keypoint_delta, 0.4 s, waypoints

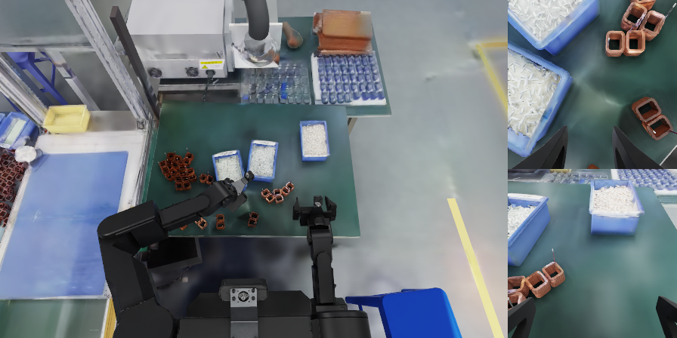R 201 1084 412, -2 39 92, 100 -3 4, 99. L -57 1072 425, 30 90 32, 63 7 -78, 37. Camera 1175, 0 90 44, 100 0 0

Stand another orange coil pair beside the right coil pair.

R497501500 L439487580447523429475516485
